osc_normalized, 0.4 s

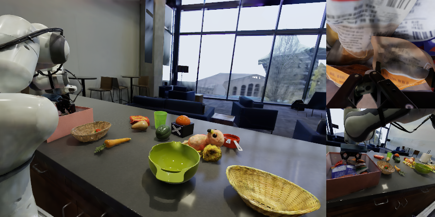R 544 541 57, 17 3 -98, -9 100 1, 64. Camera -127 -444 382, 89 39 -23, 41 -91 4

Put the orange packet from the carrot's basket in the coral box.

[-0.029, -0.016, 0.020, -0.010, 0.016, -0.001, -0.44]
